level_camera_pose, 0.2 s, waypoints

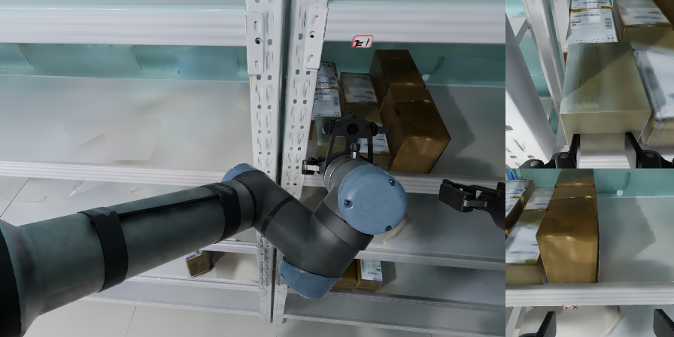R 369 426 328, 9 57 81, 99 0 -11, 87. L 158 487 446, 8 62 78, 99 0 -11, 45. Camera 530, -2 75 66, 100 3 0
R592607332509557581599500489087 L539622362508562578599500489045

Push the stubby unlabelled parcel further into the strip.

R592607332509557581599500489088 L539619359508563578599500489085
